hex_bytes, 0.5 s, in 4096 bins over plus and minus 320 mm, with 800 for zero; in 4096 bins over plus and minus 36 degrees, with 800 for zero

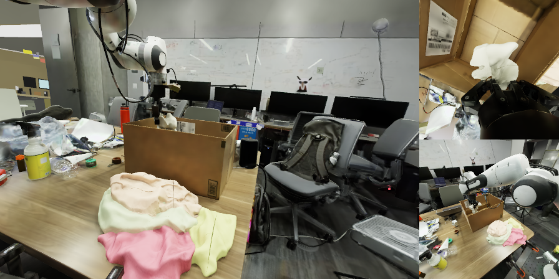R -237 140 815, 0 99 11, 14 11 -98, 27. Camera 412, 2 25 97, 100 -8 0

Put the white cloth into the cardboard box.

7F683AA157477D3802FFB
